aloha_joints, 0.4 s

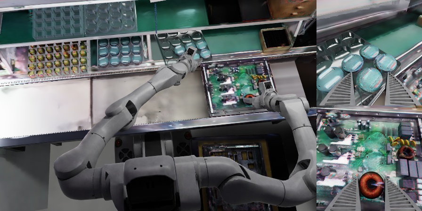R joints -123 -68 43 -103 62 -56 13, 377 -549 24, 42 4 -91, 9 -100 0, 57. L joints 20 -16 65 -44 -53 33 23, 650 -279 45, 61 -42 -67, -56 -83 0, 76. Camera -28 -30 1252, 32 -2 -95, -10 -100 -2
[0.346, -0.273, 1.129, -0.766, -0.934, 0.581, 0.395, 0.63, -2.145, -1.184, 0.750, -1.798, 1.089, -0.972, 0.233, 0.48]

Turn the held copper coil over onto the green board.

[0.346, -0.273, 1.129, -0.766, -0.934, 0.581, 0.395, 0.64, -2.150, -1.180, 0.754, -1.806, 1.088, -0.974, 0.230, 0.42]
